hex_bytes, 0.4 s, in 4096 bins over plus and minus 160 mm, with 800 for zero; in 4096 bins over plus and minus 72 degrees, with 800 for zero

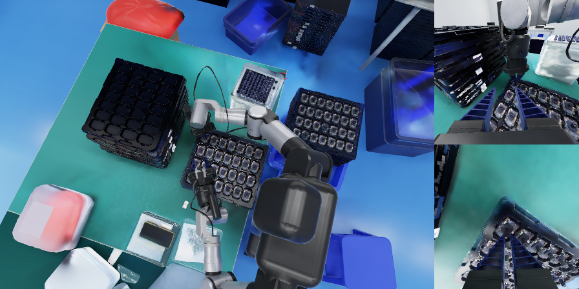R -80 1342 446, 1 100 1, 95 -1 31, 14. L -98 1187 279, -21 26 94, 98 1 22, 46. Camera 1381, -1 96 28, 100 1 0

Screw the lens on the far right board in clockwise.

7FD7EF8098017FDD40E288008008008008008008E8
